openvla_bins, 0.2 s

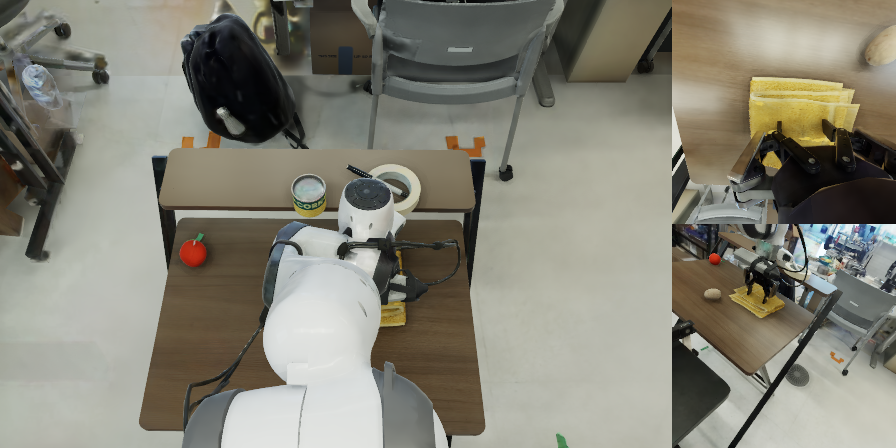R 49 132 1098, 0 52 85, -99 11 -6, 71. Camera 1034, -1 -51 -86

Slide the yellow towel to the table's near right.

142 143 119 128 135 142 196
